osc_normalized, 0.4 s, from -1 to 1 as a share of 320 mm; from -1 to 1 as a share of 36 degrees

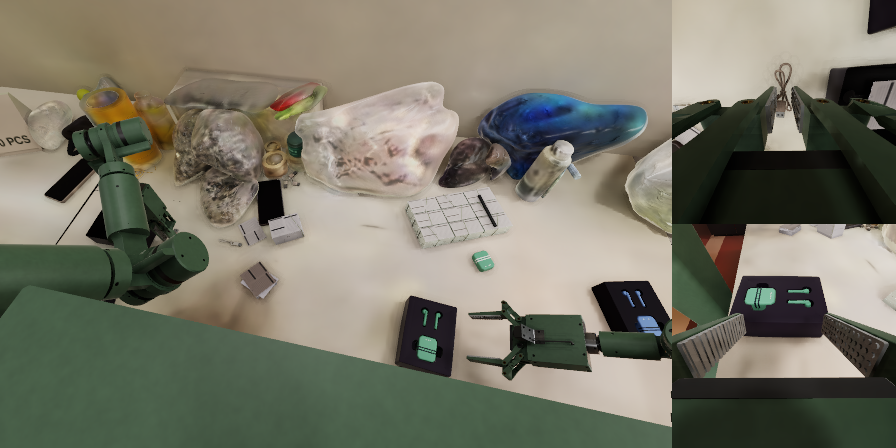R 340 -247 77, 4 77 -64, 100 -5 0, 85. L 454 563 53, 0 0 -100, -4 100 0, 18. Base. Head 12 58. Camera 116 12 828, 52 11 -85, 20 -98 0

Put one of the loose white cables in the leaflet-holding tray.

[0.000, 0.000, 0.000, 0.000, 0.000, 0.000, -1.00, 0.004, 0.002, 0.049, 0.000, 0.000, 0.000, 0.78, 0.000, 0.000, 0.000, 0.000, 0.000]
